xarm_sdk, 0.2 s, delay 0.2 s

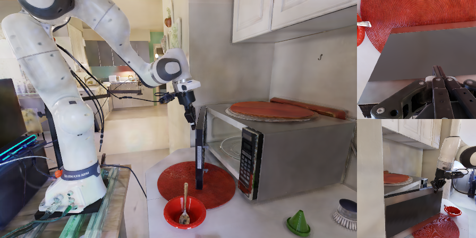R 459 100 272, 22 -10 -97, 40 92 -1, 0. Camera 276 -637 526, 15 95 -27, 99 -16 -2
arm.set_servo_cartesian([459.3, 100.4, 271.6, -179.4, 14.0, 156.7])
arm.set_gripper_position(2)

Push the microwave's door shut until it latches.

arm.set_servo_cartesian([548.0, 81.9, 269.2, -179.9, 14.2, 157.9])
arm.set_gripper_position(4)
